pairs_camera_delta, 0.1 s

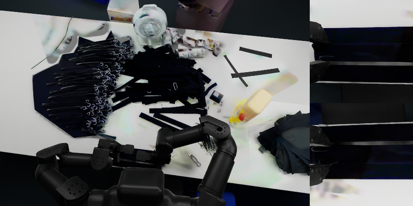R 26 351 1196, -1 38 92, 12 -92 38, 35. L -221 321 1207, 0 39 92, -13 91 -39, 35. Camera 1267, 1 -39 -92

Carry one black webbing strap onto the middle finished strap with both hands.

R: position x=+1 y=+2 z=+6 rotation rx=-0.3 ry=+0.2 rz=+0.1 grip=-35 | L: position x=+0 y=+0 z=+6 rotation rx=+0.1 ry=+0.0 rz=+0.0 grip=-35
